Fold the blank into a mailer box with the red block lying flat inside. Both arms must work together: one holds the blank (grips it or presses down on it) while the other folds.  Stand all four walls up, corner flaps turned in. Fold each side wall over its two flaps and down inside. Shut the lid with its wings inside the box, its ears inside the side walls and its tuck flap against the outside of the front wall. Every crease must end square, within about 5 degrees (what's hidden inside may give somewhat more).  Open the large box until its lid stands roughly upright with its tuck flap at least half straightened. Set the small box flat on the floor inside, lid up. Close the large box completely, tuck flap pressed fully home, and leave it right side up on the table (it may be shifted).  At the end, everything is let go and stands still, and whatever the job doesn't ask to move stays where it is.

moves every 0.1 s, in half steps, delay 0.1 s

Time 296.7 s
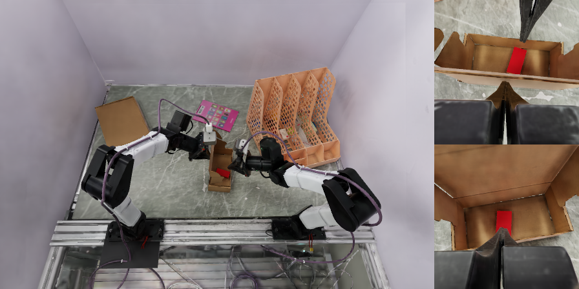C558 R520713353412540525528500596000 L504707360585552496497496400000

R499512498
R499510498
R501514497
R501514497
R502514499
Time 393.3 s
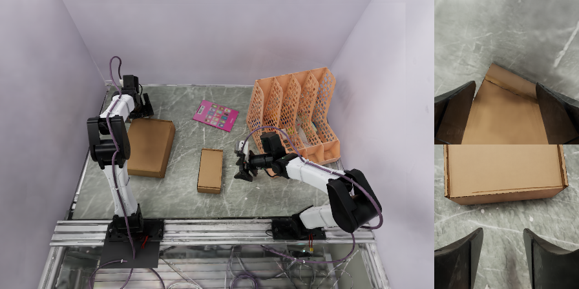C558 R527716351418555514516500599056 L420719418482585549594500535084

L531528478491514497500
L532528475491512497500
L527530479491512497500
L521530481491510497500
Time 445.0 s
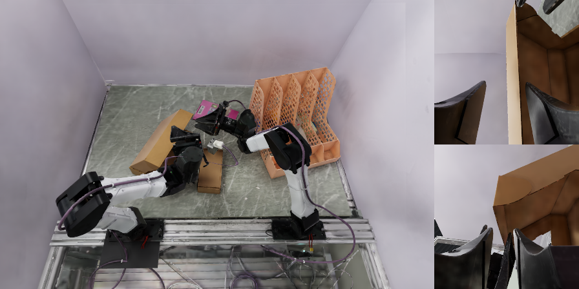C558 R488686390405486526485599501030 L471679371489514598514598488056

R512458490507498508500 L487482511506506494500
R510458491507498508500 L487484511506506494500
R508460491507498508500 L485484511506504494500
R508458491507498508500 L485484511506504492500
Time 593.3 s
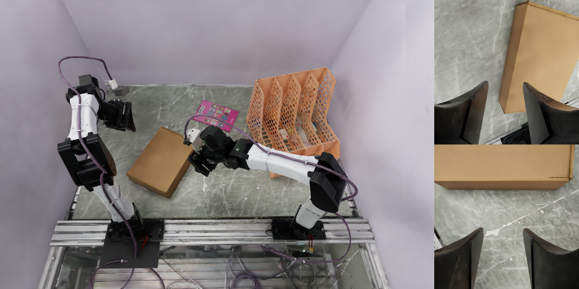C558 R491701351438572530543499590055 L423694385540585535591467475049

done
